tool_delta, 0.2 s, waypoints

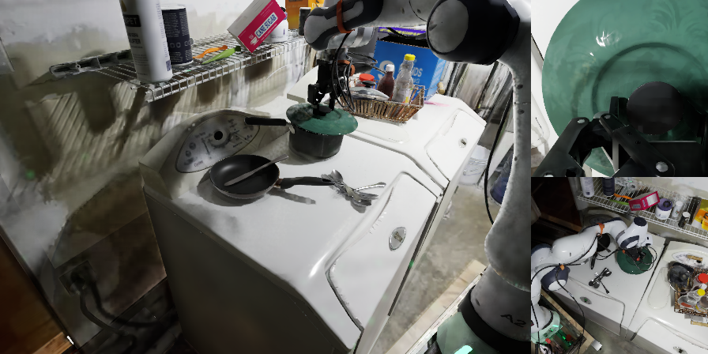R 200 414 958, 1 100 0, -83 1 -56, 66. Camera 548, 1 58 81, 100 -2 0

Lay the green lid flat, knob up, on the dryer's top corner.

R503503496500499500458
